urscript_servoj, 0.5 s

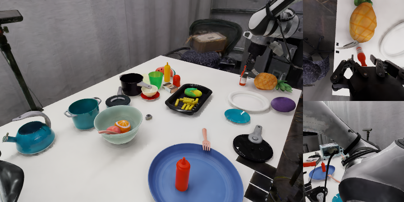R joints -43 36 4 -102 10 143 -62, 543 -410 64, 15 6 -99, -26 97 2, 68. Camera 311 588 487, 56 -63 -53, -76 -65 -3
servoj([-0.7439, 0.6298, 0.0731, -1.7737, 0.1726, 2.4894, -1.0765])
rq_move(58)

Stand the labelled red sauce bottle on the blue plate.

servoj([-0.7456, 0.6453, 0.0780, -1.7863, 0.1761, 2.5425, -1.0932])
rq_move(56)
